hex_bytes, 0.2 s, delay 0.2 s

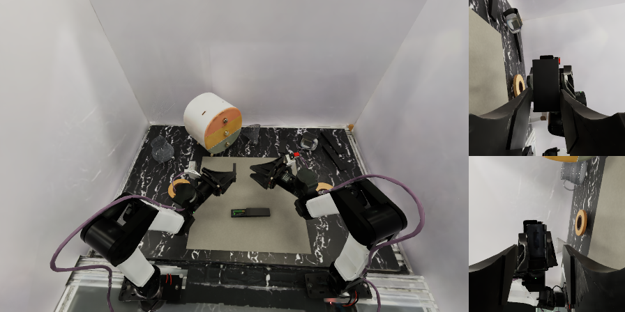R 59 642 438, -76 -1 65, 5 100 8, 57. L -31 636 415, 63 -4 78, 8 -99 -12, 33. Camera 817, -2 78 62, 100 3 0

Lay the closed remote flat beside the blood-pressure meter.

79684E7D782D7186855F27E47A27E97CF6E9975CB8
